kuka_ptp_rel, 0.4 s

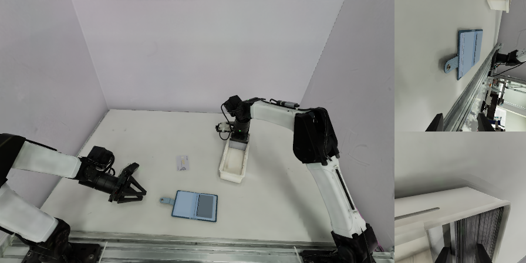R joints 30 139 120 -54 18 -46, 494 -175 62, 40 -13 -91, 87 -25 42, 24. L joints -12 85 25 -13 61 -20, 179 211 65, -6 -88 -47, -2 -47 88, 34. Camera -183 19 664, 76 0 -65, 2 -100 2

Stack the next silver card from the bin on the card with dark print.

R: PTP_REL {A1 -0.06, A2 -0.04, A3 -0.13, A4 0.31, A5 0.22, A6 -0.07}
R: GRIP(19.0)
L: GRIP(33.7)
